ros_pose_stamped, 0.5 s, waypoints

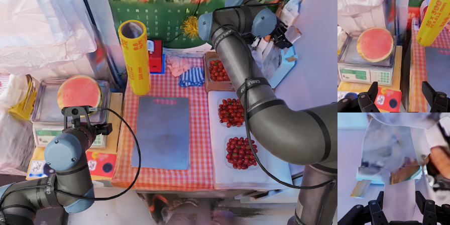R 751 -492 443, 1 -82 -57, 100 1 0, 65. L 413 240 363, 57 5 -82, 9 -100 0, 84. Camera 93 -6 1147, 43 -3 -90, 0 -100 3
right_pose: {position: {x: 0.7513, y: -0.4923, z: 0.4431}, orientation: {x: 0.624, y: 0.630, z: -0.323, w: 0.330}}
right_gripper: {position: 0.0647}
left_pose: {position: {x: 0.4132, y: 0.2396, z: 0.3628}, orientation: {x: -0.952, y: -0.044, z: -0.302, w: 0.012}}
left_gripper: {position: 0.0841}

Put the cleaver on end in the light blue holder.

right_pose: {position: {x: 0.7510, y: -0.4931, z: 0.4423}, orientation: {x: 0.623, y: 0.630, z: -0.325, w: 0.329}}
right_gripper: {position: 0.0828}
left_pose: {position: {x: 0.4132, y: 0.2395, z: 0.3627}, orientation: {x: -0.952, y: -0.044, z: -0.302, w: 0.012}}
left_gripper: {position: 0.0848}
